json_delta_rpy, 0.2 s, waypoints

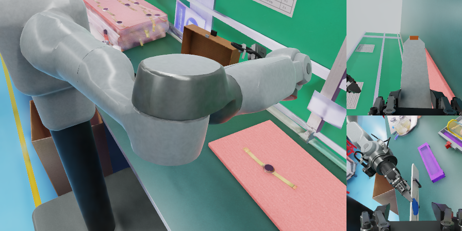R 329 -213 298, -22 79 -58, 85 -14 -52, 67. L 282 -109 170, 30 -94 -16, -10 13 -99, 48. Camera -64 -776 793, 38 65 -66, 87 -50 0

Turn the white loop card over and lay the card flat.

{"right": {"position": {"x": 0.6, "y": 0.9, "z": 1.6}, "rotation": {"roll": -0.7, "pitch": 1.0, "yaw": 0.7}, "grip": 0.77}, "left": {"position": {"x": 9.5, "y": 7.0, "z": 18.8}, "rotation": {"roll": -3.9, "pitch": -12.9, "yaw": 0.0}, "grip": 0.36}}
